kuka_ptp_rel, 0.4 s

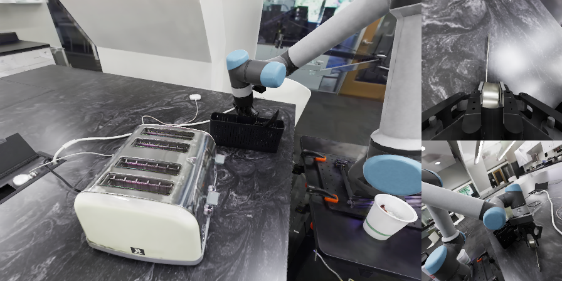R joints -205 -74 118 -129 -110 104, 460 -154 28, -21 -27 -94, -79 61 0, 24. Camera 396 632 462, 23 -79 -57, -95 -30 3

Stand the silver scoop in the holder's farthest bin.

PTP_REL {A1 -0.12, A2 -0.82, A3 -0.85, A4 1.67, A5 0.07, A6 -0.25}
GRIP(0.1)
